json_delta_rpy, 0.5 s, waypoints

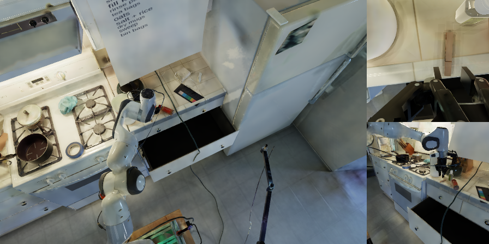R 718 -369 70, 18 3 -98, -11 -99 -5, 34. Camera -61 -250 1436, 42 -20 -89, -43 -90 0

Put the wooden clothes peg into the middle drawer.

{"arm": {"position": {"x": 16.1, "y": 0.6, "z": -9.4}, "rotation": {"roll": 1.9, "pitch": 0.0, "yaw": -0.2}, "grip": 0.39}}
